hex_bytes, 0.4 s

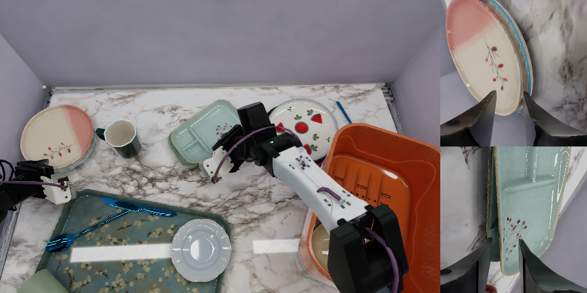R 17 707 372, -60 74 31, -51 -65 57, 31. L -468 720 300, 29 65 70, 1 73 -69, 32. Camera 772, 0 89 45, 100 0 0

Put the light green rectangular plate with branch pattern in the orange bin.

7E080485B800800800A5E800800800800800800A56
